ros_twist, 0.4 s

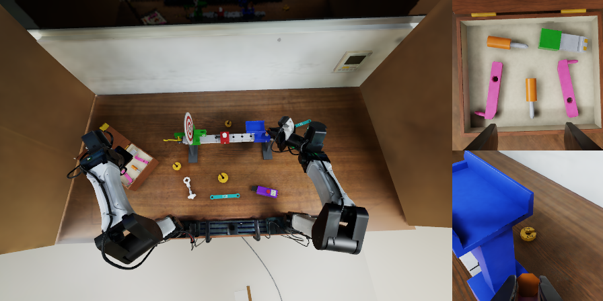R 381 -172 211, 63 69 -34, 74 -67 1, 13. L 270 452 196, 25 33 -91, 80 -59 0, 40. Camera 40 22 909, 35 0 -94, -3 -100 -1

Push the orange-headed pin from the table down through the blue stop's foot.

right_twist: {linear: {x: 0.004, y: 0.006, z: 0.006}, angular: {x: -0.04, y: 0.07, z: 0.00}}
right_gripper: {position: 0.000}
left_twist: {linear: {x: 0.000, y: 0.000, z: 0.000}, angular: {x: 0.00, y: 0.00, z: 0.00}}
left_gripper: {position: 0.040}
